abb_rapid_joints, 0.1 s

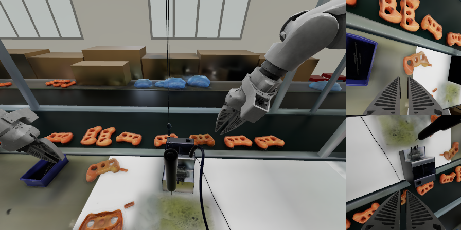R joints 89 -64 -155 -129 5 21 52, 288 -151 255, 24 27 -93, 27 90 33, 13. L joints -78 75 168 -73 -92 72 -41, 256 477 138, 10 -41 -91, 12 -90 42, 19. Base. Camera -116 27 579, 84 -1 -54, -1 -100 0
T_ROB_R: MoveAbsJ [88.7,-63.7,-155.1,-128.6,5.4,20.6,51.8], vmax, fine, tool0;
T_ROB_R: g_MoveTo 12.8;
T_ROB_L: MoveAbsJ [-78.0,74.5,167.8,-72.5,-92.4,71.5,-41.0], vmax, fine, tool0;
T_ROB_L: g_MoveTo 18.8;
Set_base [0.0,0.0,0.0];

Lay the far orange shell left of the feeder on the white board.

T_ROB_R: g_MoveTo 13.6;
T_ROB_L: g_MoveTo 20.5;
Set_base [1.7,5.4,1.1];
